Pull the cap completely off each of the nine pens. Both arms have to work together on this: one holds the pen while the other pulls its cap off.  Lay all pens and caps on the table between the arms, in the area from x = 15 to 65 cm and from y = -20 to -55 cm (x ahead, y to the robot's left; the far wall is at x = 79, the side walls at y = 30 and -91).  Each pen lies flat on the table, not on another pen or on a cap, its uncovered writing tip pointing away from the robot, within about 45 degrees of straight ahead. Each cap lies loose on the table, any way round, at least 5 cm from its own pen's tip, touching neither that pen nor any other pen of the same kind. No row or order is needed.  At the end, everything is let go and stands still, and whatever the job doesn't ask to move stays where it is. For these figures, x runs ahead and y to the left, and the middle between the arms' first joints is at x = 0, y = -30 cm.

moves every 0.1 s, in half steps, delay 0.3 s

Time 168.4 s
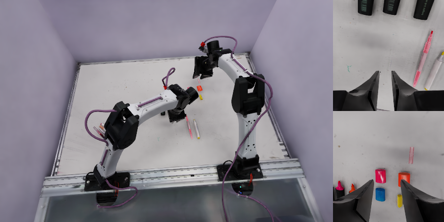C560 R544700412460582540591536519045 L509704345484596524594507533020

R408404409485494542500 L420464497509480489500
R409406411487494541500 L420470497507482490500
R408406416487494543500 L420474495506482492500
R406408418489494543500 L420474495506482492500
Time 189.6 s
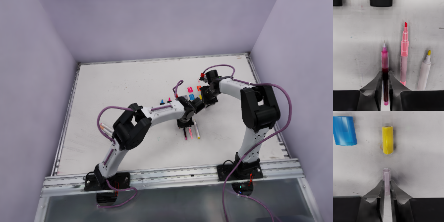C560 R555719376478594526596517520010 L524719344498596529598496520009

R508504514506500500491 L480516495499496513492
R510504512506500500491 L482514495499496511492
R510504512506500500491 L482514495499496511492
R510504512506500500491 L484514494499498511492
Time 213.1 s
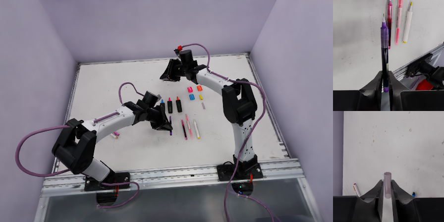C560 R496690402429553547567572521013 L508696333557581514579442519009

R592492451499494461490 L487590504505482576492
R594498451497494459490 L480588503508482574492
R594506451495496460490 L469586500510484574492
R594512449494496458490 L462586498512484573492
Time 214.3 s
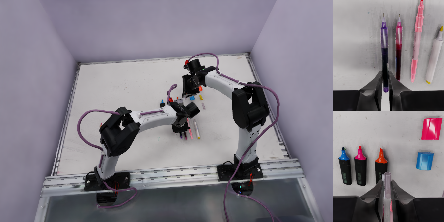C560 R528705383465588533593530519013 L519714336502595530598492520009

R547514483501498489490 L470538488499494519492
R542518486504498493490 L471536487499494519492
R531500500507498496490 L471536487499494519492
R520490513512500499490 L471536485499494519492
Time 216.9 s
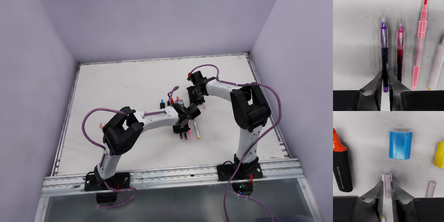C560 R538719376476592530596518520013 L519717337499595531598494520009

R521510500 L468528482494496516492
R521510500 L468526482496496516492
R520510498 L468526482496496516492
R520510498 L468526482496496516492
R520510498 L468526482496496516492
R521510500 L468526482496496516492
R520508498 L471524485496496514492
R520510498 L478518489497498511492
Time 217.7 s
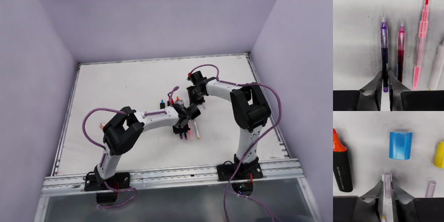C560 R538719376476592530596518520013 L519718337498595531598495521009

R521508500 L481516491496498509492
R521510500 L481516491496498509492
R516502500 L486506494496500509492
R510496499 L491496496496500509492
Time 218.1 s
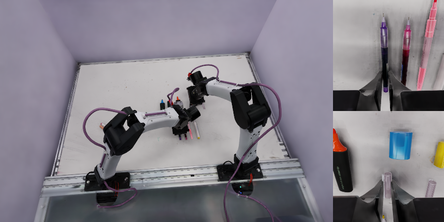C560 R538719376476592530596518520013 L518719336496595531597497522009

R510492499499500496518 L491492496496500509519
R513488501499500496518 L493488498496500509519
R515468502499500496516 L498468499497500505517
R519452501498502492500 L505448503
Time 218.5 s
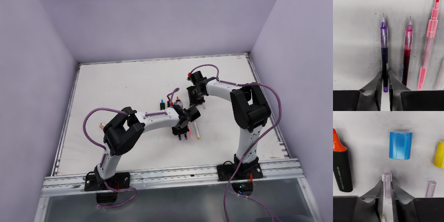C560 R538719376476592530596518521013 L517719336495595531597498523009

R521424500498502492500 L507422504
R516396506 L510402506
R505378509501500510517 L485400504501494496495
R498372507501500525517 L459404503501486496495
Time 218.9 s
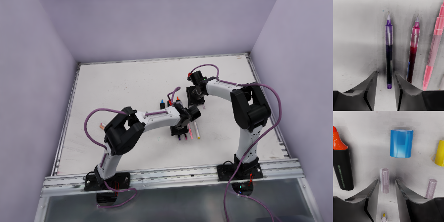C560 R538718376476593529596518520029 L515717335490595529597503523026

R484378502496500538512 L432418500500478494500
R471386502492500546500 L416430503500474494500
R455392502489500551500 L401450503499470496500
R442392500490500553500 L401464503497472497500
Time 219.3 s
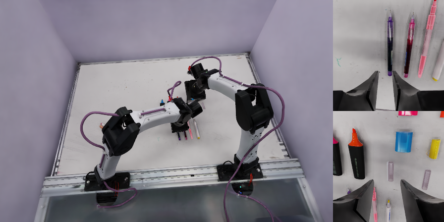C560 R536706378473592529595522520045 L514707335489595528597504524022

R434396500488500553500 L405470502499472496500
R431400499488500553500 L407472501498472494500
R426406502487498556500 L409472501500472494500
R424416503487498556500 L411474500500474494500
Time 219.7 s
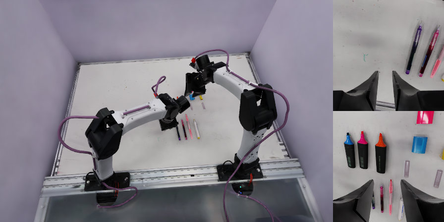C560 R531696380454585526589542518045 L500702336486595526593504537022

R417434507487498551500 L413478500500474494500
R411448508491498548500 L413482500500474494500
R429456507496498537500 L413484500500474494500
R452458505499496527500 L413486500500474494500
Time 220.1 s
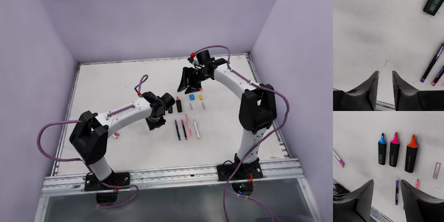C560 R521687380437574522577562514045 L486700336482596524587504550022

R476460503501498518500 L415488499500476494500
R488468503501498512500 L416490498502478493500
R492472502501498510500 L416492498503478495500
R494474502502498508500 L419494500503480495500
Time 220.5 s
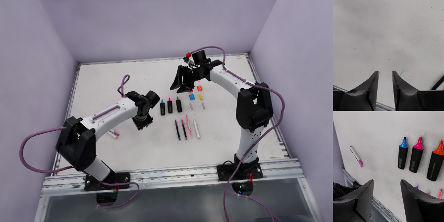C560 R512685380427565520568572511045 L472699337479595521578504562022

R494476502502498508500 L419496502503482495500
R496476501502496508500 L418498504503482495500
R496476501502496508500 L418500504505484496500
R496478499502496506500 L421502506505484496500
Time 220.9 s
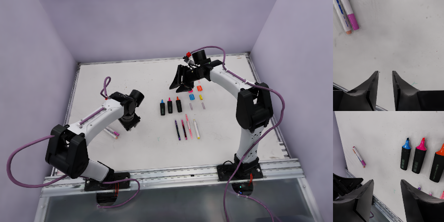C560 R511684380426564520567574510045 L458699336475595517568505573022

R496478501502496506500 L421506506507484496500
R496478501502496506500 L421508508507484496500
R496478501502496506500 L448504508507492496500
R496478501502496506500 L457504510507498496500
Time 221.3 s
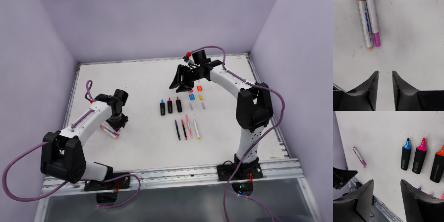C560 R511684380426564520567574510045 L444701336472595513557505582022

R496478501502496506500 L463506510507504496500
R498478501502498506500 L459508509507502496500
R499480502 L467504509507502496500
R500488500 L479504512509506495500
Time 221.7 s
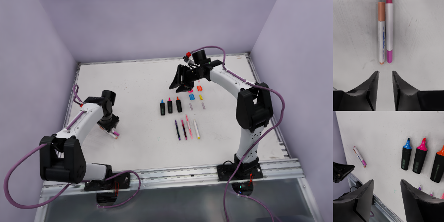C560 R511684380425564520566574511045 L434703336471595511550505587022

R502490501 L485508513509508495500
R502490501 L486510510507506494500
R502490501 L487508512507506496500
R502490501 L489506513507506496500
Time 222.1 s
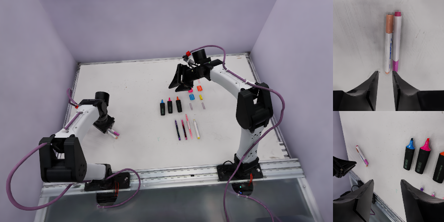C560 R510683380424562519565575512045 L428706336471595510548505587022

R502490501 L489510511507506496500
R502490501 L489510511507504494500
R502490501 L491510511505504495500
R502492501 L495504512505504495500
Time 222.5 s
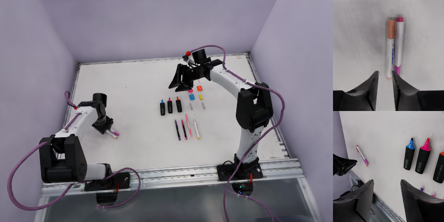C560 R510683380424562519565575512045 L426708336471595511549505587022

R502494499 L499502511505506496500
R502496499 L500502508503504495500
R502496499 L500502506503504495500
R502496499 L500500506503504495500
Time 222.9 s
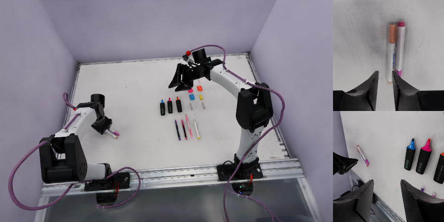C560 R510682381424562519564576512045 L425709336471595512549503587022

R501496498 L500500506503504495500
R501498498 L502500506503504495500
L502500506503504495500
L502500506
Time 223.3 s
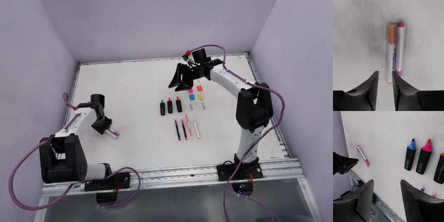C560 R510682381424562519564576512045 L425709336471595513549503587022

L502500506
L500500506
L500500506
L500500506
L502500506
L501500504
L501500504
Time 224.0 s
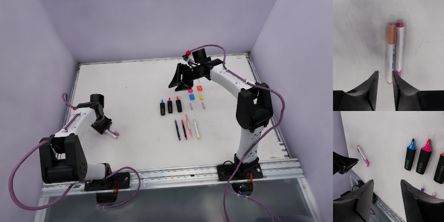C560 R510682381424562519564576512045 L425709337472595513550503587022

L501500504
L501500504
L501500504
hold
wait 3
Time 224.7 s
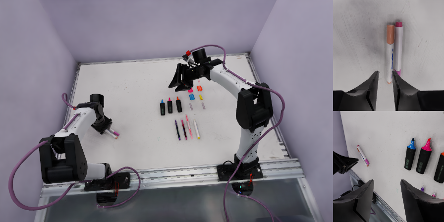C560 R510682380424562519564576512045 L425709337473595514551502586022

hold
L498518501
L498532501501504502500
L498534501
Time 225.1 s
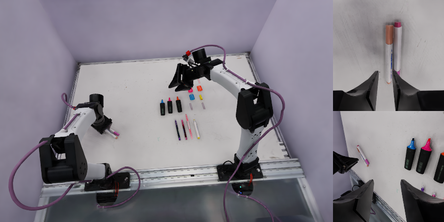C560 R510682380424562519564576512045 L425709337474595514551501586022

L499534504
L499526511
L499526511
L500520508
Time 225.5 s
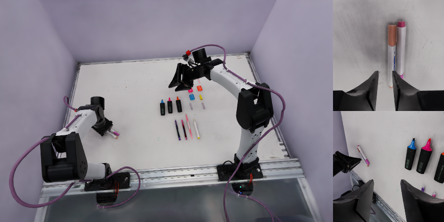C560 R510681380424562519564576512045 L425713336474596513552502585022

L500520506
L499520502
L499518502
L499516504
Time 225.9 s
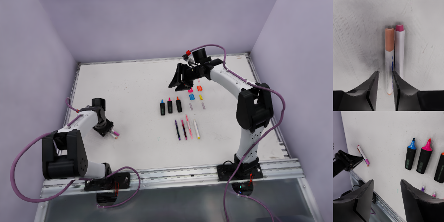C560 R510681380424562519564576512045 L425717337474595515553501585022

L499516504
L499514504
L499514502
L499514502
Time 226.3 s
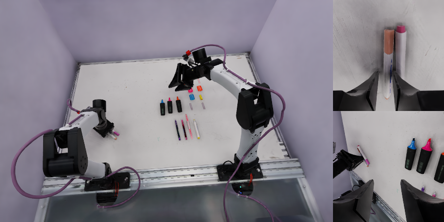C560 R510681380424562519564576512045 L425719337474595515553501585022

L501514502
L501514502
L500514500
L500514500
L500514500
L500514500500498500478
L500514500500498500478
L498514494496498501488
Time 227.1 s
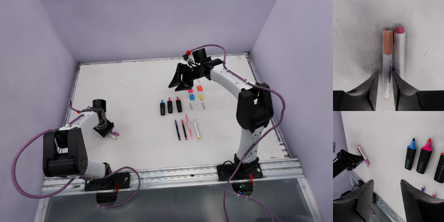C560 R510681380424562519564576512045 L425719337474595515553501585022

L498514494496498501488
L498514494496498501488
L498488494
L498464494
L498436494
L498406499
L514396515
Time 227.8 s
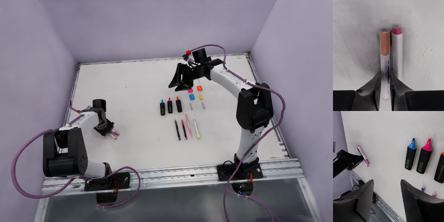C560 R510681380424562519564576512045 L425719338474595516553500585013

L532404516
L554430514498504494490
L570448514499510488490
L578458518501514481490
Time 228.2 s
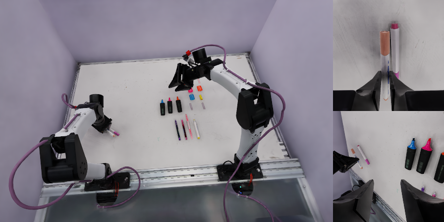C560 R510681380424562519564576512045 L425708339474595516553500585013

L584464524503518474490
L589468529506522471490
L595470534508524469490
L597472535510526468490
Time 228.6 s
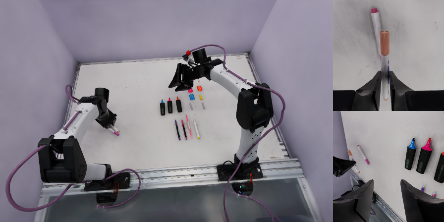C560 R510681380424562519564576512045 L434701341481596519560497580013

L599470543514528469490
L601468549519528470490
L602464554522528469490
L604462560527528470490
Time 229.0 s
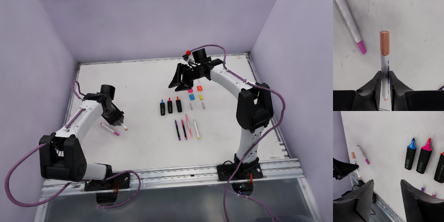C560 R510681380424562519564576512045 L446699343496598521567487573013

L607460562529528469490
L608460561529528469490
L611458562531528469490
L611458564533526468490
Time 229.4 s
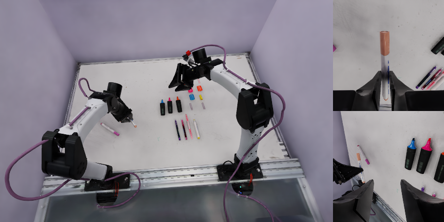C560 R510681380424562519564576512045 L459697347511596527573474563013

L613456564535526467490
L587458552528520475490
L589458552530518473490
L594456553530518473490
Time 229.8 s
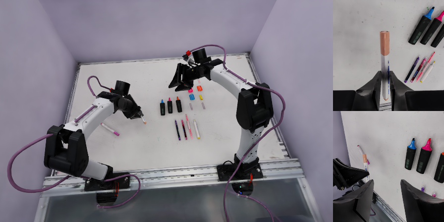C560 R510681380424562519564576512045 L472696352526590534576459550013

L581458546526516476490
R487512497 L592460545526518474490
R474524495 L592458547530516473490
R474524497 L583458543526514476490
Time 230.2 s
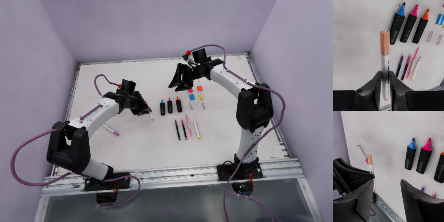C560 R510681380424562519564576512045 L482695357538584540576448538013

R465526500 L584460539521510480490
R461526503 L577464537514504484490
R464530506 L574464535513502486490
R469530509 L566462535513500486490
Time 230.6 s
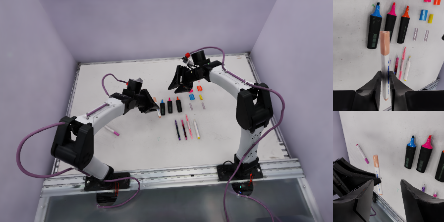C560 R509684379424562518564576510045 L491694361546577543575440528013

R472532510 L541466528511500489490
R474534511 L523472523508500492490
R474538509 L516478518506502492490
R473536508 L513482515506502492490
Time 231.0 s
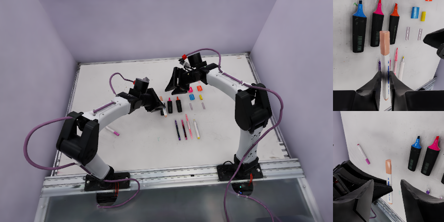C560 R505685378423561518564576512045 L498694362550575543574437525013

R475536507 L510486512504504493490
R475534507 L508490508505506495490
R477534508 L506492507505506495490
R482530509 L506492507505506495490
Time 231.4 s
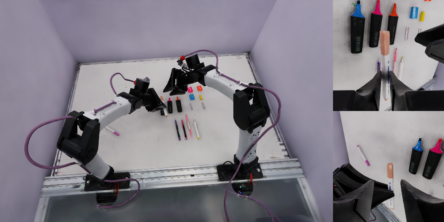C560 R503687377423561519564576512045 L499695362550575543573437525013

R486528508 L508492506505504495490
R488524508 L510494506503504495490
R488524508 L510494506503504495490
R488522508 L510492506503504495490
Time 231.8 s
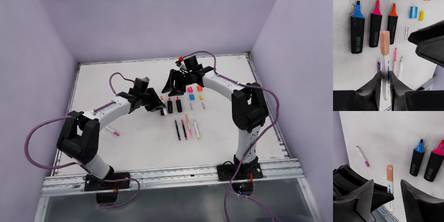C560 R501688377423561519564576512045 L498694362551575542573436524013

R488522508 L510492506503504497490
R488524508 L510494506503504497490
R488522508 L510492507503504497490
R488522508 L510494506503502497490
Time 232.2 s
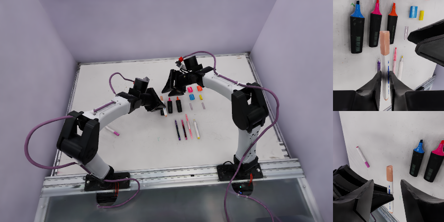C560 R501688377423561519564576512045 L498694362552575542573436524013

R488522508 L510492507503502495490
R488522508 L510492507503502495490
R488524508 L510492507503502495490
R490520507 L510492507503502495490
R493510506 L510492507503502495490
R497502505 L510492506503502495490
R497500505 L510490506505502496490
R497500505 L508490506
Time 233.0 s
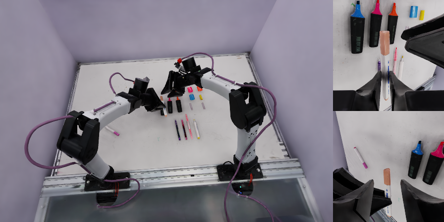C560 R500691377424562519565576511045 L498695362552575542573436524013

R497500505 L506490507
R497500505 L505492505
R499500504 L505492505
R499500502 L505492503
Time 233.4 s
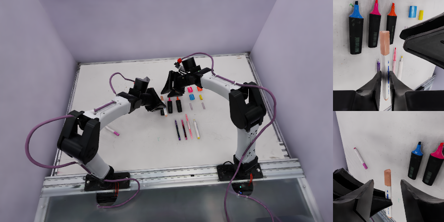C560 R500691378424562519564576511045 L499695362552574542573436523013

R497500503 L505492503
R497500503 L505492503
R497500505 L505492503
R499500504 L505492503
R488508501 L502496501
R479518500 L500500500500500500490
R468528497
R463538496
R475532499500500500460
